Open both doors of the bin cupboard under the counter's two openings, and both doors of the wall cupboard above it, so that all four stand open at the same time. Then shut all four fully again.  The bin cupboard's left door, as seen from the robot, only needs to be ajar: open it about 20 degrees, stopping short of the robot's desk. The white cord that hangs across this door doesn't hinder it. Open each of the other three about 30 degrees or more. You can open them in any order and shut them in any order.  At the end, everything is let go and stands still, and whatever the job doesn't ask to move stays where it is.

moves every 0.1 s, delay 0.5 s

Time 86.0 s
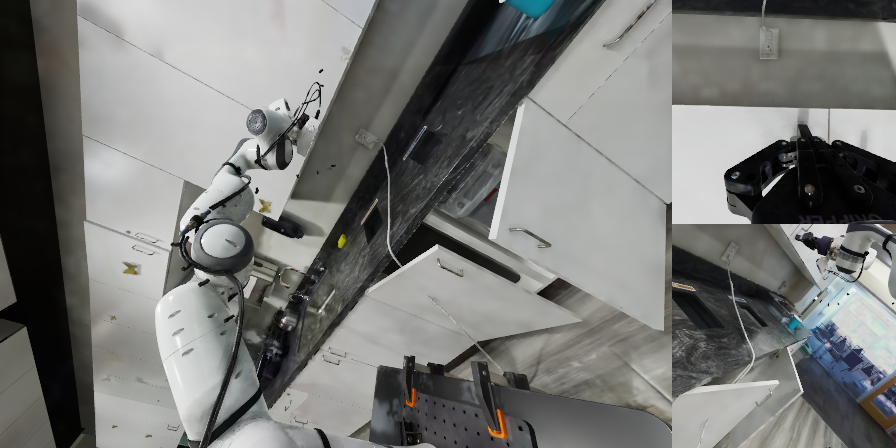C512 R477481496504532595400500504000e414480339

R509502501500505500500
R509502501500505500500
R509502501500505500500
R509502501500505500500
R508507487499505500500
R507513474499505500500
R506518463498505501500
R501523452496504501500
R498526444494503501500
R495528439494502501500
R494525445494502501500
R492529445493502501500
R491533444492502501500
R491537442492502501500
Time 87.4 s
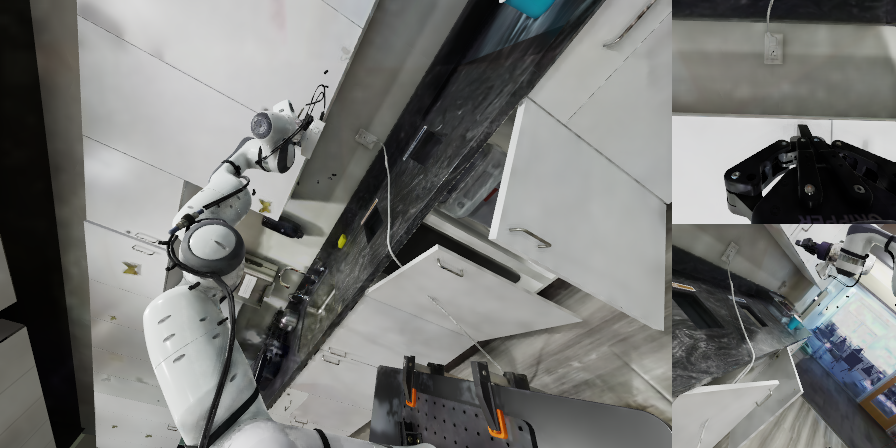C512 R479485492506532595400501506000e413476335

R493532448493503501500
R493533447493503501500
R492534446492502500500
R491538444492502500500
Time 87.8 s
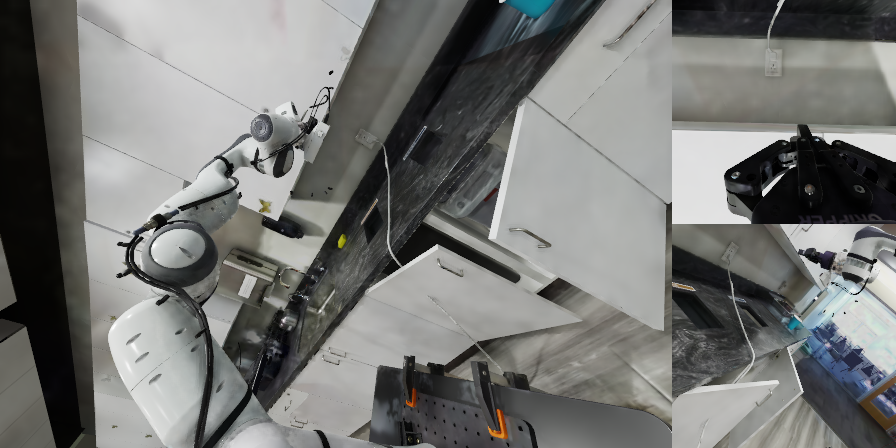C512 R478492482505535594400500505000e411467327

R492532450493502500500
R491532449493502501500
R490534448492502501500
R489537445492502501500
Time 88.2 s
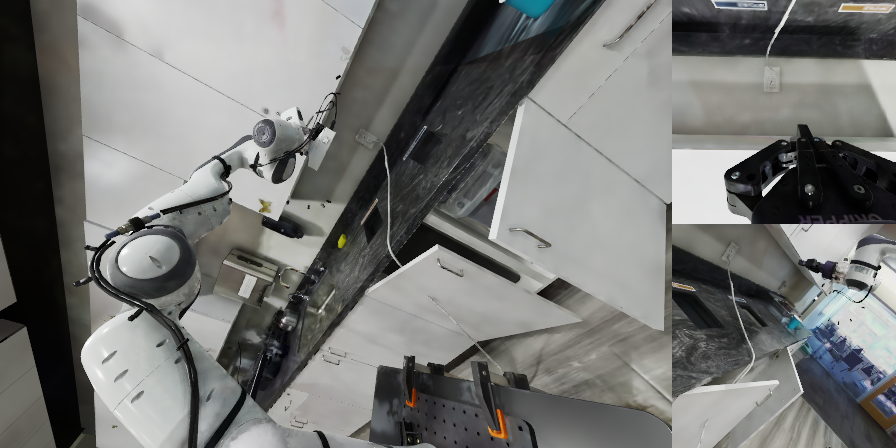C512 R477500473504540592400500505000e409462321

R490532451493502501500
R490533450493501500500
R489534449493501500500
R487537447492501500500
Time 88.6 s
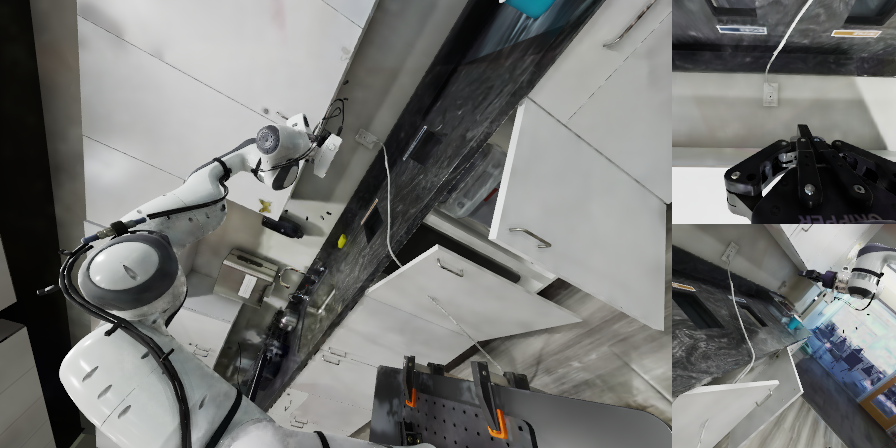C512 R475509464504545589400500504000e408458316

R489531452493501501500
R488532451493501501500
R487533450493501501500
R485537447493501501500
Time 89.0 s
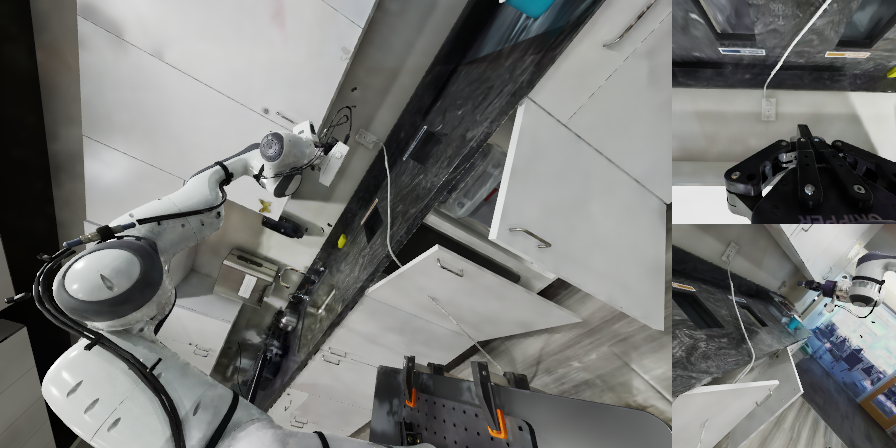C512 R473519456503549587400500503000e406456312

R487531452494501500500
R487531452493501500500
R486532451493501500500
R485535448493501500500
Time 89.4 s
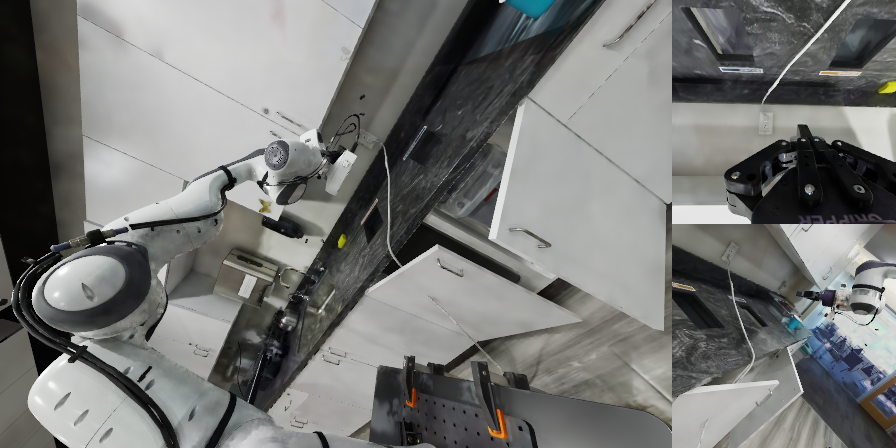C512 R471528448502554584400500502000e405454309

R487530453494501500500
R487531452493501500500
R486532451493501500500
R484536449493501500500
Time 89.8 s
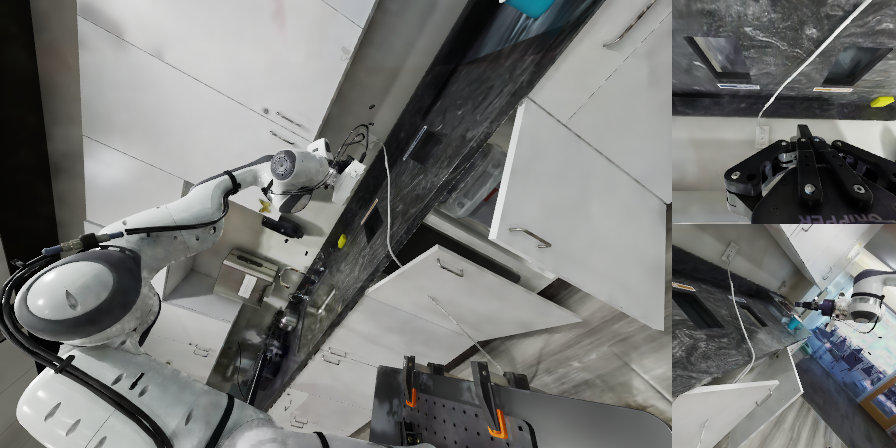C512 R467538440501559581400500501000e404453307

R487530453494501500500
R486531453493501500500
R485531452493501499500
R483535450492501499500
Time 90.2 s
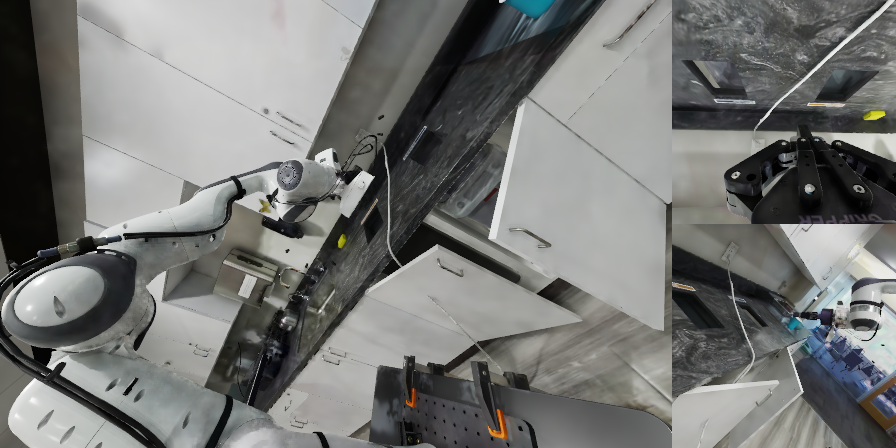C512 R464547433499563578400500499000e403452305

R486529455493501499500
R486530454493501499500
R485531454493501498500
R483536451492501498500
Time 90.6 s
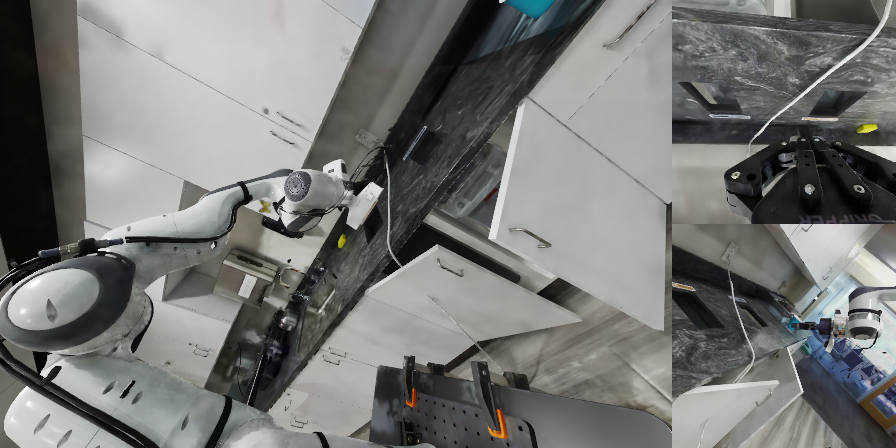C512 R460557426497567575400499497000e403451304

R486530456493501498500
R486532456492501498500
R486535456492501498500
R484540454491501498500
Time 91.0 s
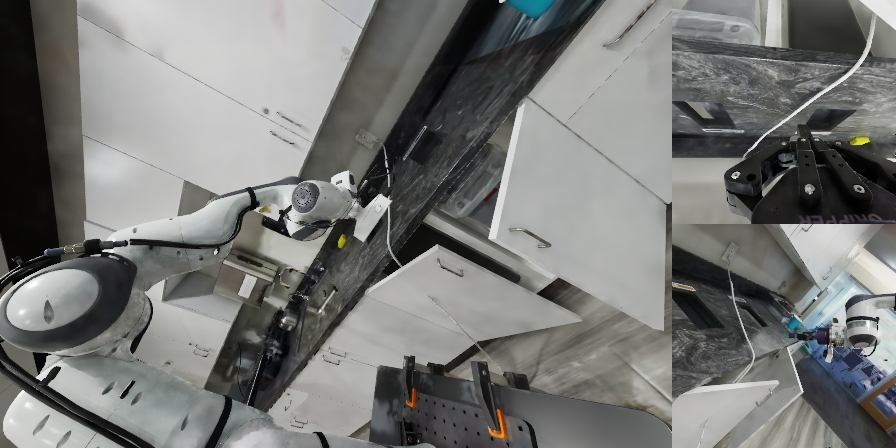C512 R456566419495570571400499495000e403451304

R486536459491501498500
R486538459491501498500
R485539460491501498500
R483543458490500498500
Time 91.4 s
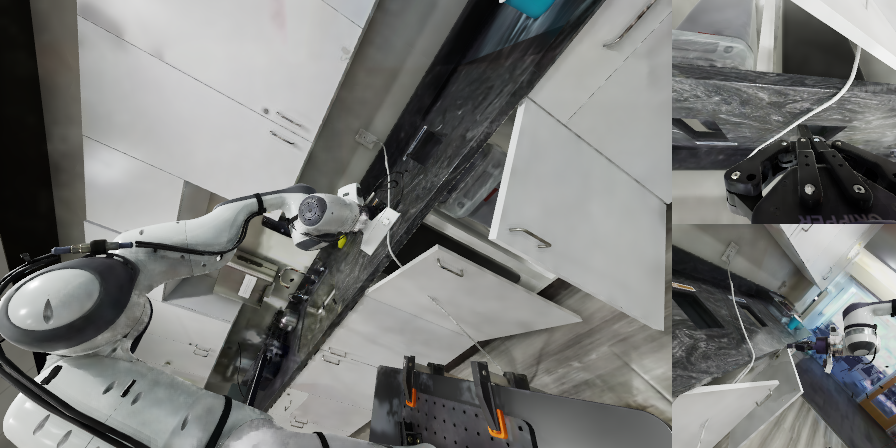C512 R451575412494573568400499493000e402451304

R486537461490501498500
R486539462490500498500
R485540463490500497500
R483545461489500497500
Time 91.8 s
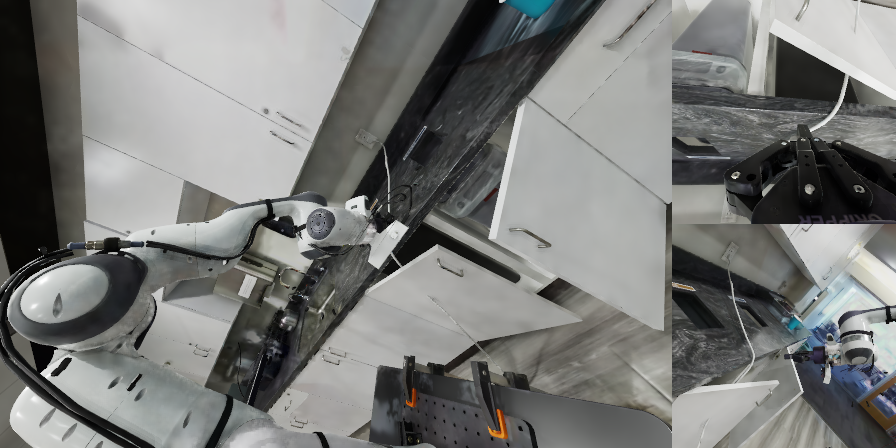C512 R447584405493576565400498491000e403452306

R486538464490500497500
R486541466489500497500
R488542468489499497500
R488546469488499497500
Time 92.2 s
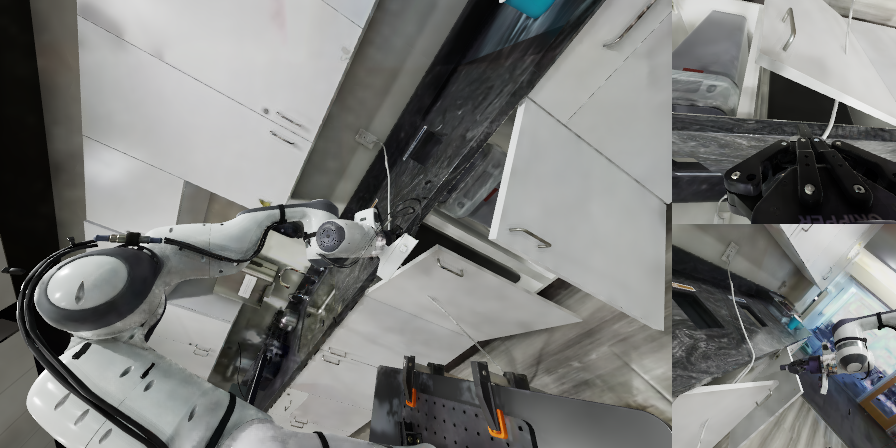C512 R442594400492579561401498489000e405454310

R491540473489500497500
R495542481489500497500
R499544488489500496500
R502544492490500496500
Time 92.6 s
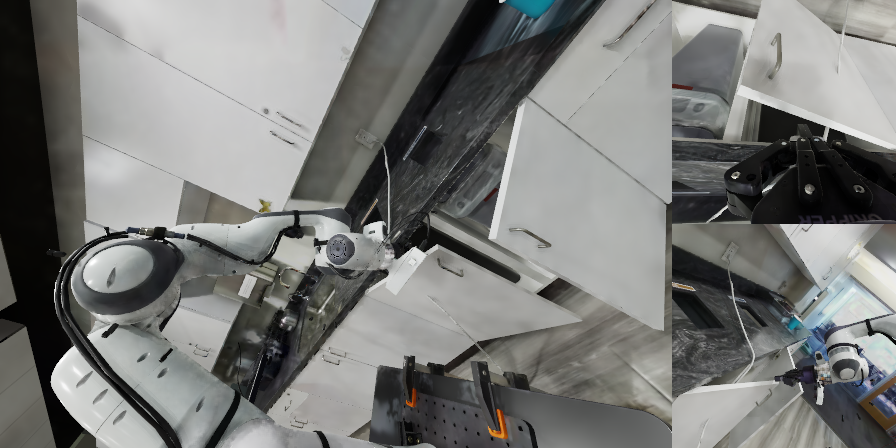C512 R437606395491582556401498486000e406458316

R507537496491501496500
R512529498492501496500
R516517499494502496500
R517508500495502497500
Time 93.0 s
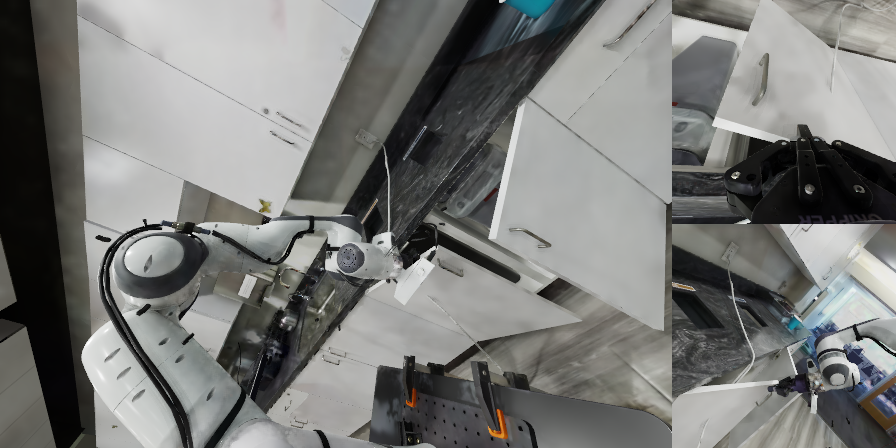C512 R433617393489585551401498484000e408463324

R520503506498502497500
R521501510499502498500
R522501518501502499500
R522501524503502500500
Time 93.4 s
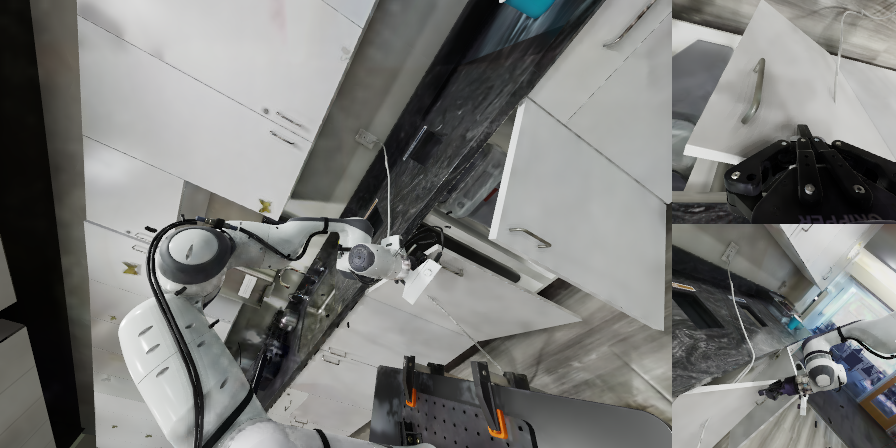C512 R432627398489587548402498482000e410471332

R522502529504502501500e501514511
R519503519503502502500e500511509
R516504517502502502500
R511505513501502501500
